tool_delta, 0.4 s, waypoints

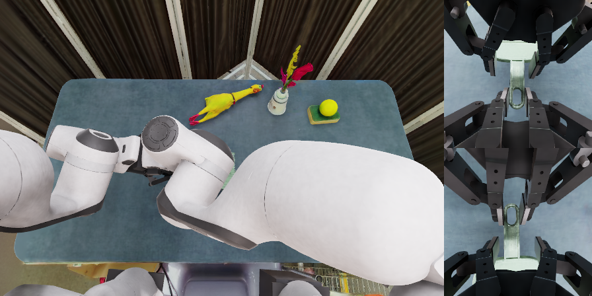R -90 706 224, 5 99 13, -1 -13 99, 47. L -135 717 219, 75 67 0, 0 0 -100, 20. Camera 835, 1 93 38, 100 -1 0

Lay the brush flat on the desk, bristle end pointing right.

R463506474501500500538 L490502491501499500480
